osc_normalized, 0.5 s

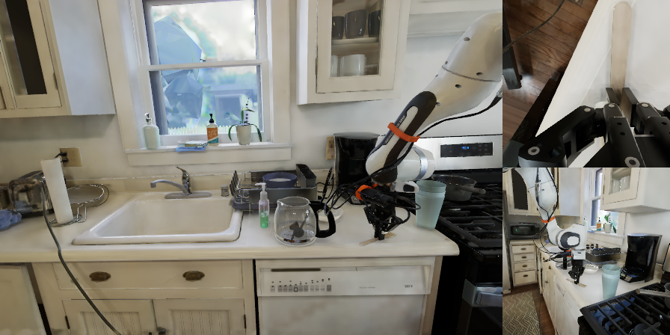R 508 -69 13, 1 4 -100, 100 -10 1, 13. Camera 49 677 453, 85 -47 -23, -49 -87 -4

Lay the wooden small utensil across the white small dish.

[0.392, -0.120, 0.247, 0.012, -0.001, 0.160, 1.00]
